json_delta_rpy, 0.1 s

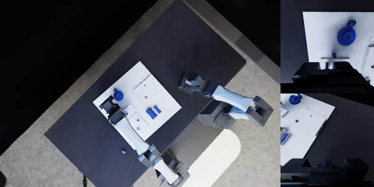R 302 -202 34, 52 19 -83, 34 -94 0, 36. L 461 187 44, 11 -1 -99, -12 -99 0, 8. Camera 402 99 1428, 5 -6 -100, -75 -66 0

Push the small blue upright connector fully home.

{"left": {"position": {"x": 0.3, "y": 0.0, "z": -0.6}, "grip": 0.10}}
